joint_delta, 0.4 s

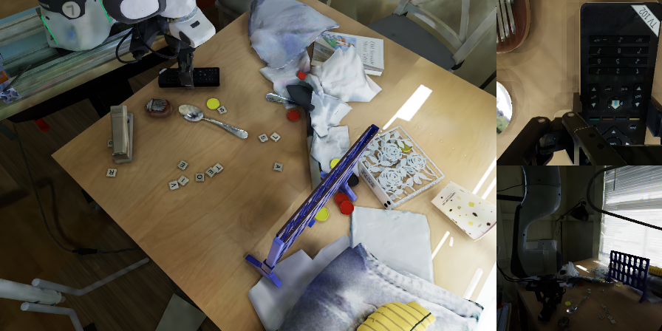R joints 8 16 9 -161 -64 176 24, 269 166 18, 0 -1 -100, -84 54 -1, 55. Camera 844 -68 676, -37 28 -89, 58 81 2

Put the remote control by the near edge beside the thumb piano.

R506518496519490503506459
